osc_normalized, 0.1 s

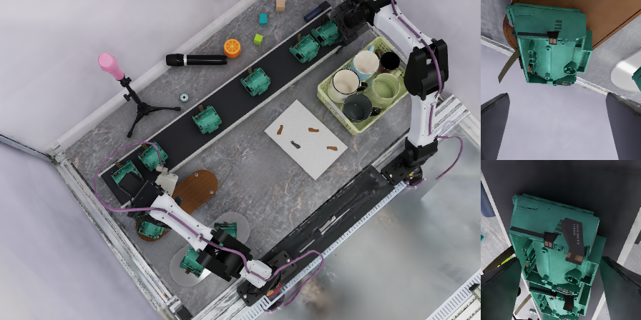R 496 -374 81, 34 0 -94, -94 3 -34, 70. L 353 471 109, 0 17 -99, -83 -55 -10, 83. Camera 138 300 1402, 15 -12 -98, -62 -78 0

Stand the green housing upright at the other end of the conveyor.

[0.000, 0.000, 0.003, 0.000, 0.000, 0.000, -0.96, 0.000, 0.000, 0.000, 0.000, 0.000, 0.000, -0.98]
